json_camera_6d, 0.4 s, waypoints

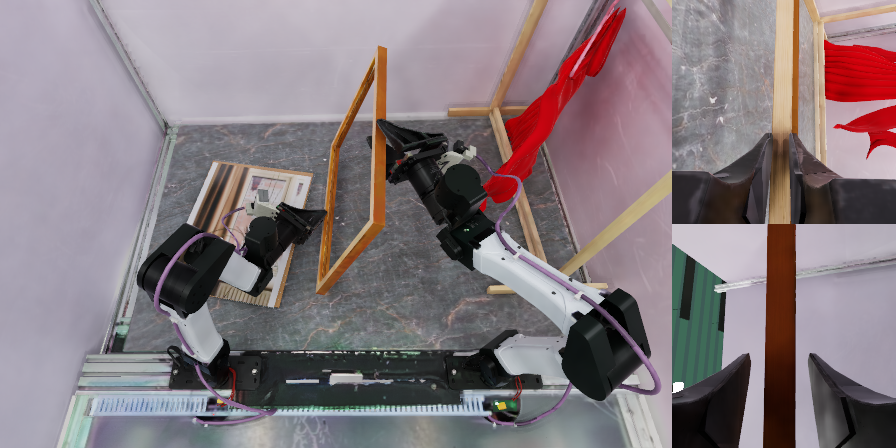R 83 -167 746, -44 -84 30, -31 46 83, 45. L -41 -24 1005, 50 -65 57, 33 -47 -82, 14. Camera 952, -3 -50 -87
{"right": {"position": [0.083, -0.167, 0.746], "rotation": [0.840, -0.275, 0.467, -0.311, 0.463, 0.830], "gripper": 0.045}, "left": {"position": [-0.041, -0.024, 1.005], "rotation": [-0.799, -0.601, 0.022, 0.328, -0.466, -0.822], "gripper": 0.014}}

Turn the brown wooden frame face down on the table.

{"right": {"position": [0.107, -0.154, 0.750], "rotation": [0.845, -0.271, 0.462, -0.301, 0.472, 0.828], "gripper": 0.068}, "left": {"position": [-0.046, -0.026, 1.002], "rotation": [-0.802, -0.597, 0.024, 0.320, -0.463, -0.826], "gripper": 0.000}}
